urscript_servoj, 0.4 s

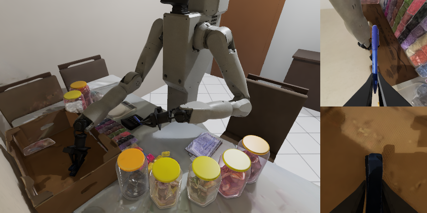R joints -43 1 10 35 18 -35 29, 844 -87 32, 52 31 -80, 51 -86 0, 27. L joints -5 32 -12 -116 -60 -30 27, 521 105 228, 59 -75 -31, -11 30 -95, 9. Camera 1000 658 828, -62 -55 -57, -67 75 0
servoj([-0.7432, 0.0245, 0.1716, 0.6090, 0.3092, -0.6116, 0.5002]) # right
rq_move(178) # right
servoj([-0.0928, 0.5659, -0.2131, -2.0267, -1.0464, -0.5195, 0.4718]) # left
rq_move(230) # left

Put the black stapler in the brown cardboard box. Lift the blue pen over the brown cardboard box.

servoj([-0.7416, 0.0247, 0.1699, 0.6112, 0.3100, -0.6120, 0.5034]) # right
rq_move(107) # right
rq_move(255) # left
